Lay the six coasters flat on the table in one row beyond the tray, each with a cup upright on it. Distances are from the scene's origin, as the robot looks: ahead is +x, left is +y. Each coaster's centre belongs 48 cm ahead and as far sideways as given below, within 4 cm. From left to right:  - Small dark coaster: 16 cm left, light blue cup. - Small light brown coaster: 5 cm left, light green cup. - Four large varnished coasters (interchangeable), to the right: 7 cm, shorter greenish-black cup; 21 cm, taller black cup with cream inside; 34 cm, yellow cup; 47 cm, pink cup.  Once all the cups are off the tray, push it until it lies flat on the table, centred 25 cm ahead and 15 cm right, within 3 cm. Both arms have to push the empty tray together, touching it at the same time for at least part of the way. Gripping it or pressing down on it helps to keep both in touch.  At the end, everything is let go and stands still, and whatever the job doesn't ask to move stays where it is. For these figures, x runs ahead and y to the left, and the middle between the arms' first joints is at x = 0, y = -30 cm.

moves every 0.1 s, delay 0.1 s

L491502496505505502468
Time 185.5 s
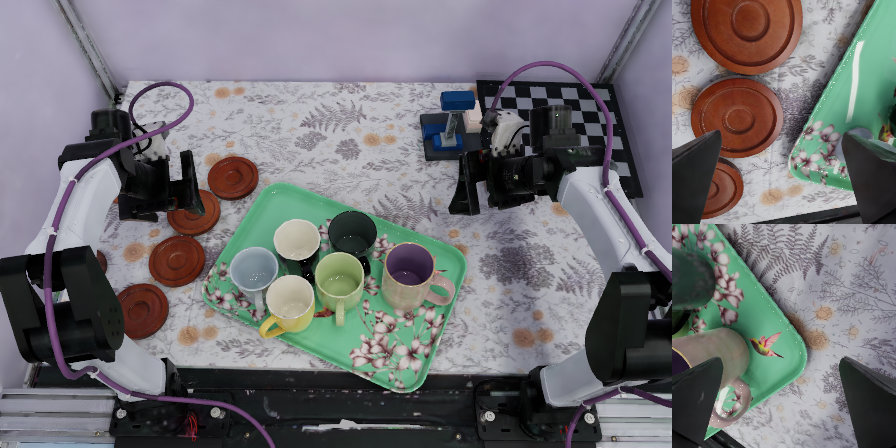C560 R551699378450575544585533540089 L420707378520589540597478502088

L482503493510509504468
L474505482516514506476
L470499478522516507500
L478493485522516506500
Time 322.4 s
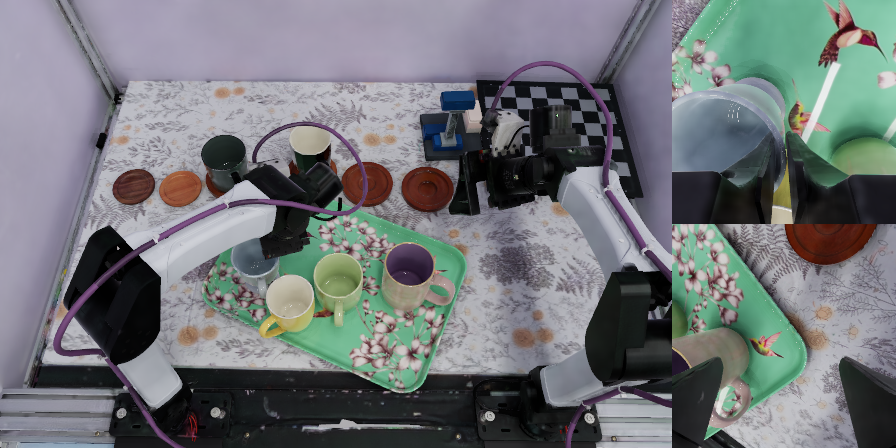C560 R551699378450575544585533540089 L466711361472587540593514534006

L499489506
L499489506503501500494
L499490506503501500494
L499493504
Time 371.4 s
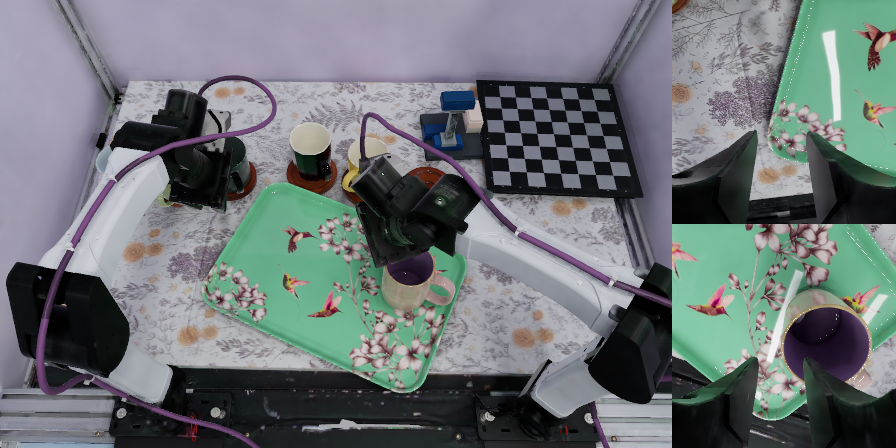C560 R513694350480587544593503536036 L439696375507592540598500482035

R502512497
R502509498
R502508498
R503509498
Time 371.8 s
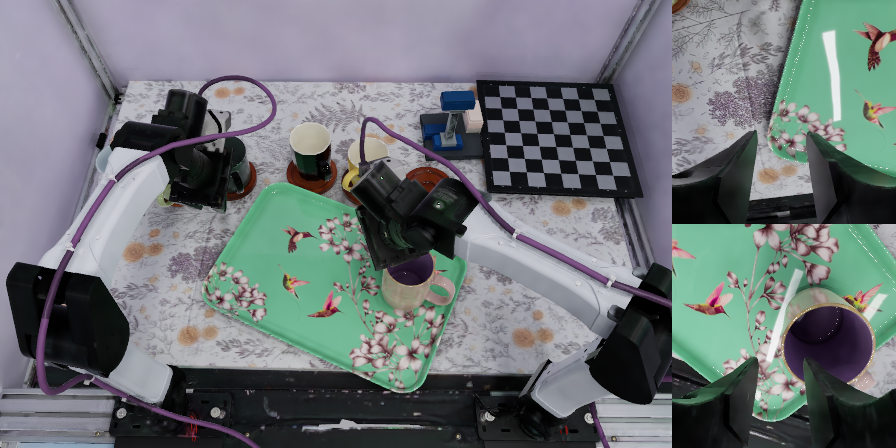C560 R513695350480587544593503536036 L439696375507592540598500482035

R503508498
R502505499
R500502501
hold
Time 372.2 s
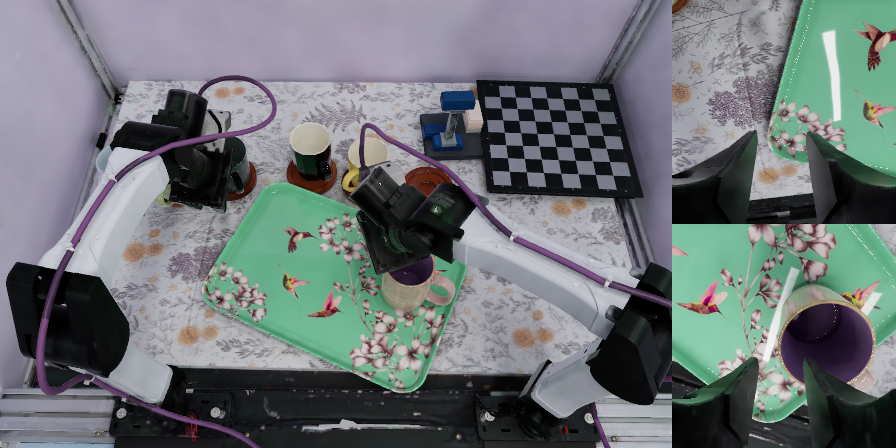C560 R514697349482588545594501535036 L439696375507592540598500482035

hold
hold
R498510501500500501500
R495518503501500502500
R496524502
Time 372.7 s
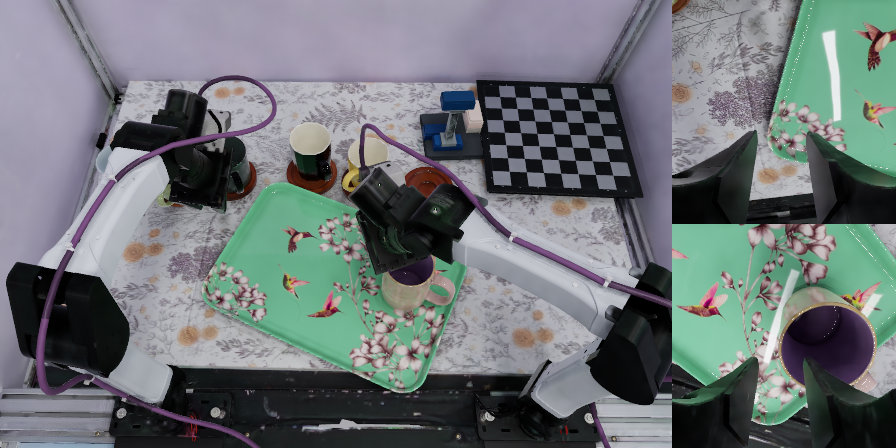C560 R514698350482587545594501535036 L439696375507592540598500482035

R496521502501500501500
R496516503
R496512503
R497510502
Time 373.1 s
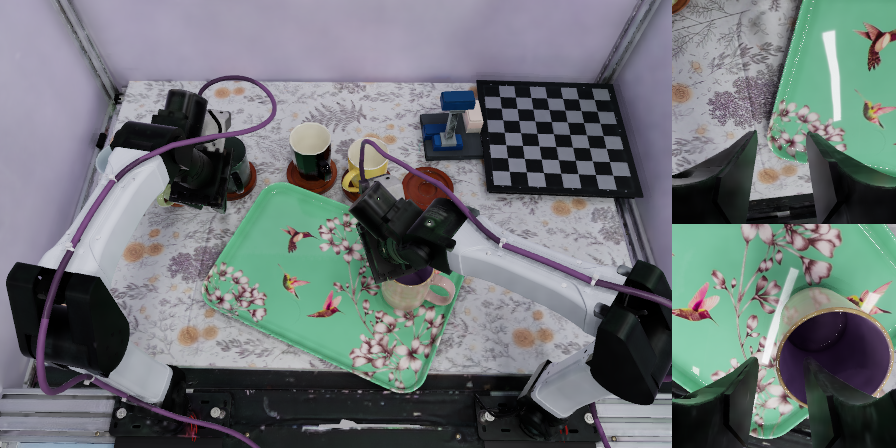C560 R514705349483588545594501535036 L439696375507592540598500482036

R498508501500500501500
R498508501
R499509501
R500510500499500499500
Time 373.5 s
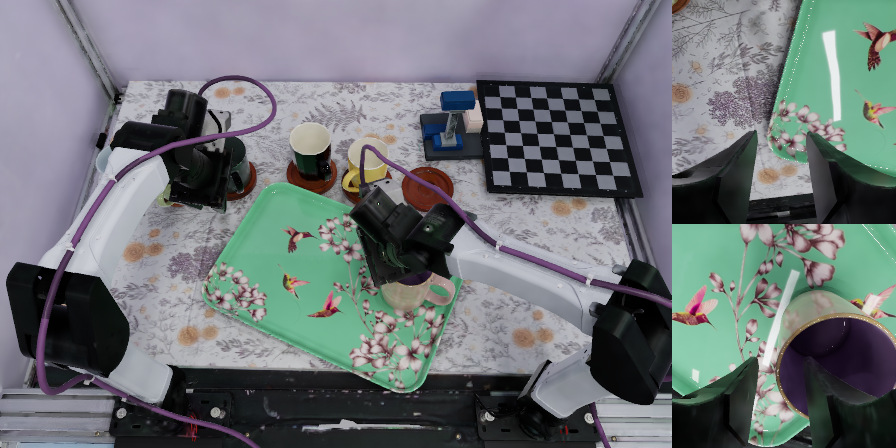C560 R514708349482587546594501535036 L439696375507592540598500482036

R500509500
R499506501
R499506501
R500505500
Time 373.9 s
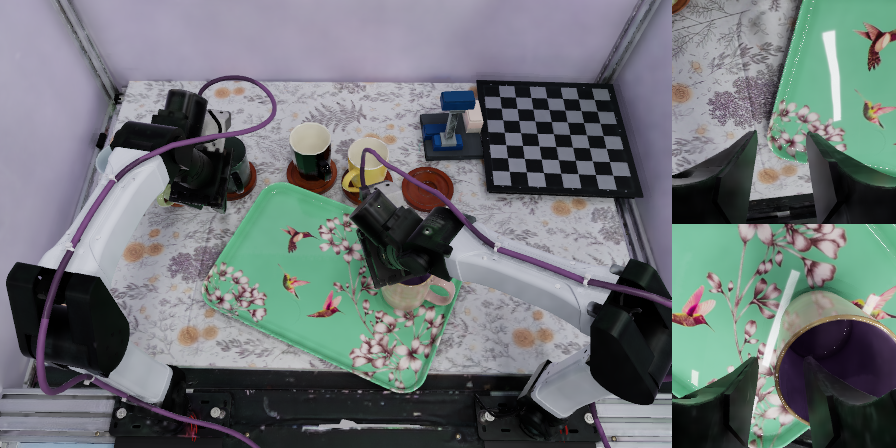C560 R514709349482587546594501535036 L439696375507592540598500482036

R500505500
R500505500
R500505500
R500504500
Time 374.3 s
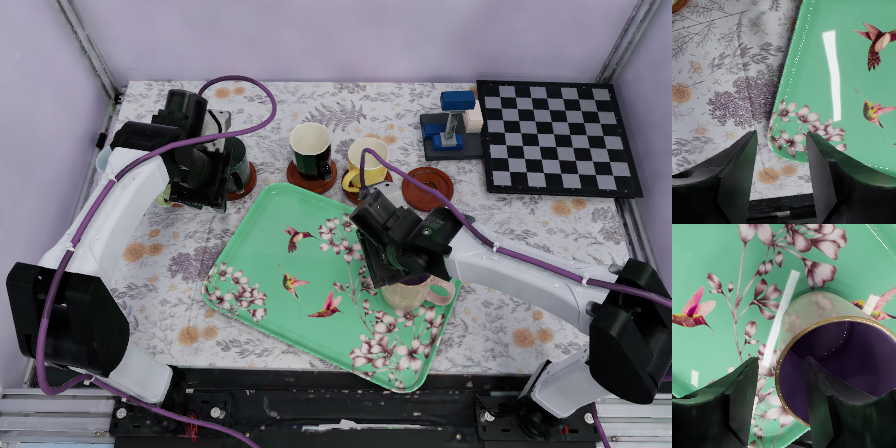C560 R514710349482587545594501534036 L439696375507592540598500482036

hold
hold
hold
hold
R500499500500500501464
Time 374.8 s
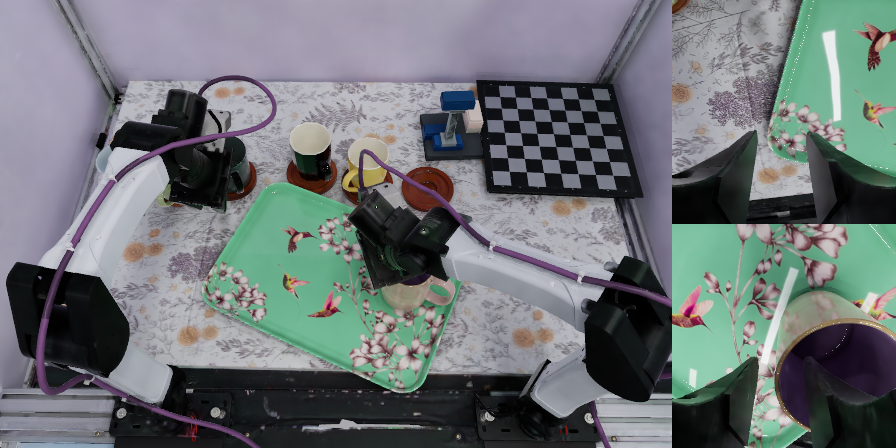C560 R514711349483588545594500534036 L439696375507592540598500482036

R500499500500500501464
R500500500500500500477
R501499500500500500495
R501499500500499500495
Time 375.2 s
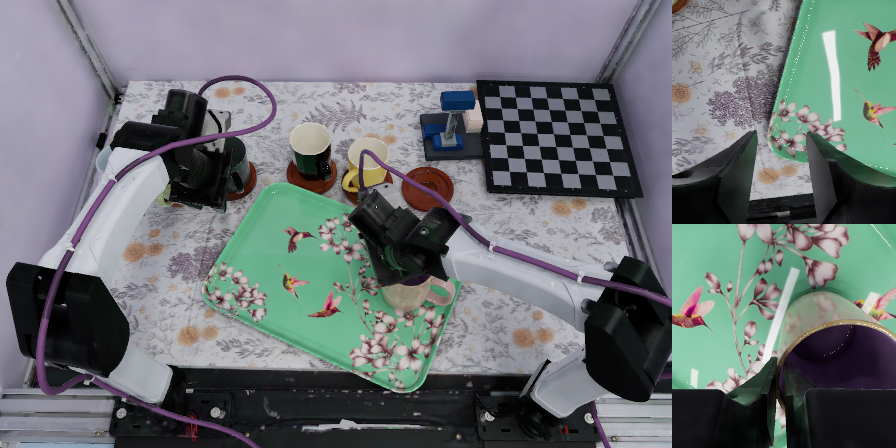C560 R513711349483588545594501534006 L439696375507592540598500482036

R501499500500499500495
R495492503
R490484506
R486479509
R483473510
R485472509
R489475506
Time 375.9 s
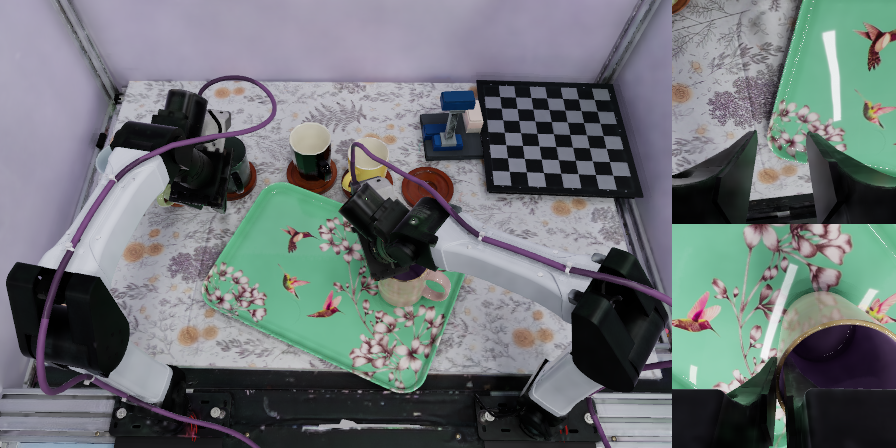C560 R511709351484589543594500534006 L439696375507592540598500482036

R493482503
R496487501
R496488501
R495487502
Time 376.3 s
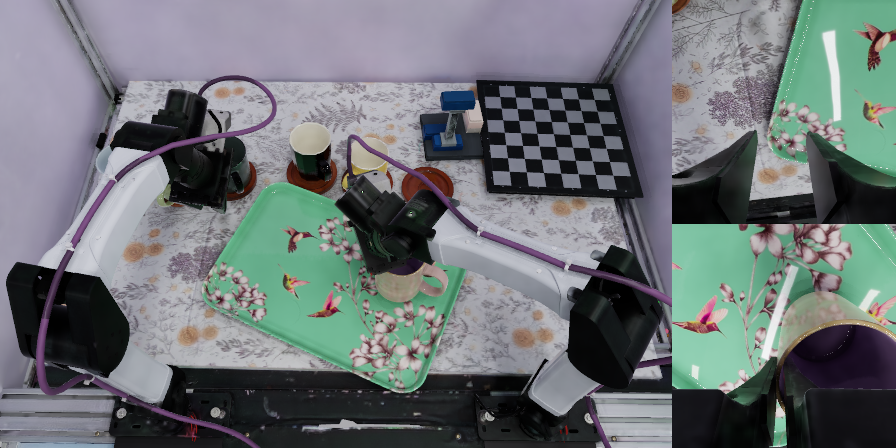C560 R510707352484589543594500534006 L439696375507592540598500482036

R494486502
R494487502
R495491502
R498495501
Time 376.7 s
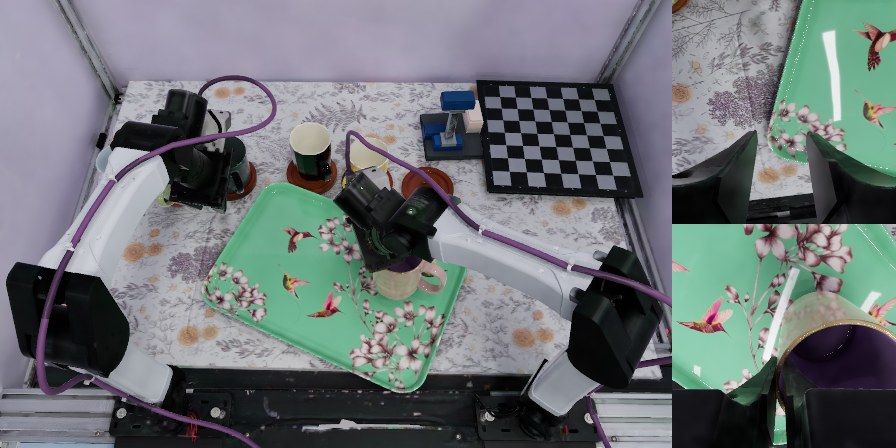C560 R509704352483588544594501535006 L439696375507592540598500482036

hold
hold
hold
hold
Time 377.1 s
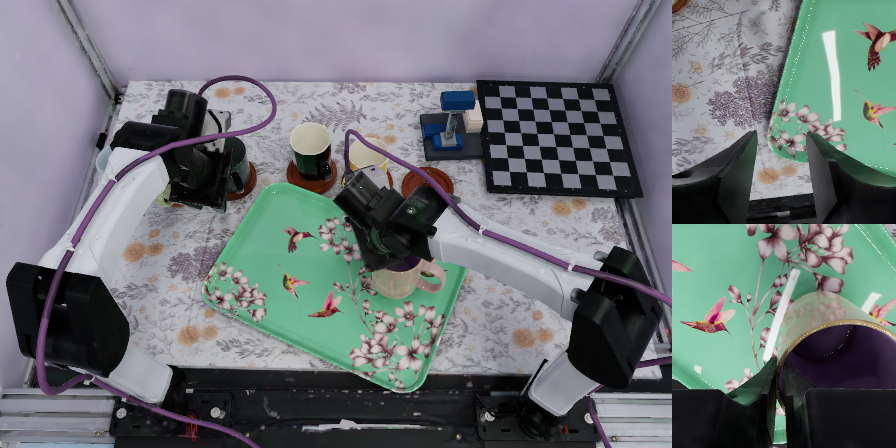C560 R508704352483588544594501535006 L439696375507592540598500482036

hold
R503491504500499499495
R506483508499496498495
R510479521499496498495
R514483533499496499495
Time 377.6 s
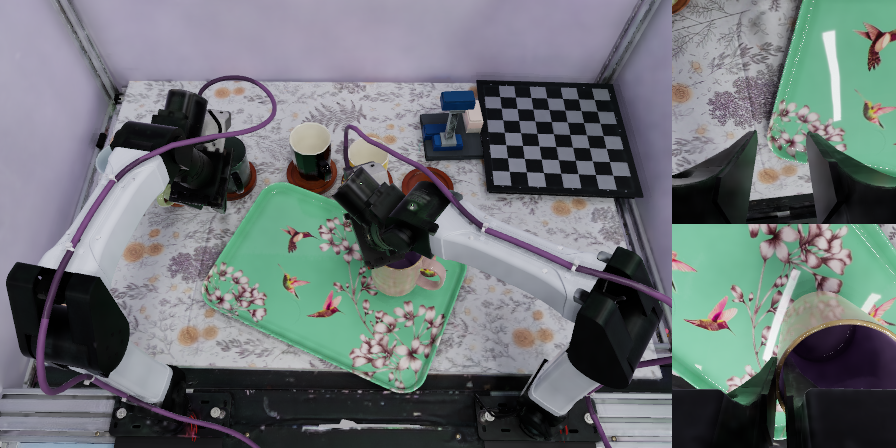C560 R508700353482588544593501536006 L439696375507592540598500482036

R517492536499497497495
R519500537498496496495
R517502536498496497495
R516501538498496499495
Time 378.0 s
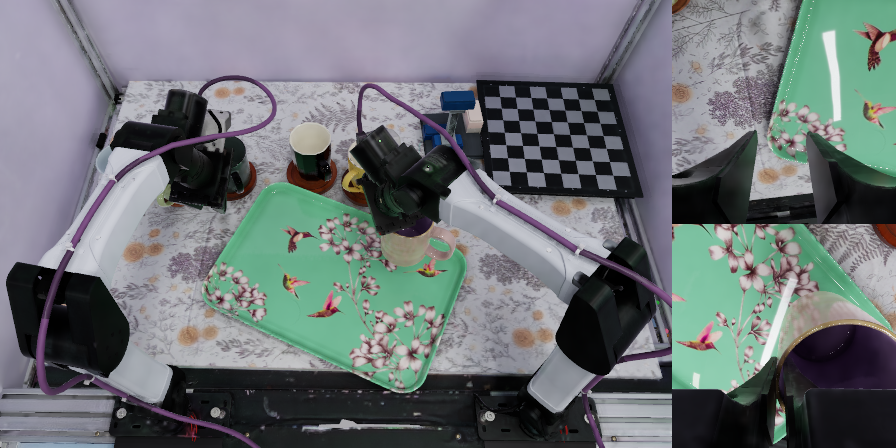C560 R513695365483587545594501535006 L439696375507592540598500482036

R516500541499496500495
R517500544499497499495
R516501543499496499495
R515504543499496500495
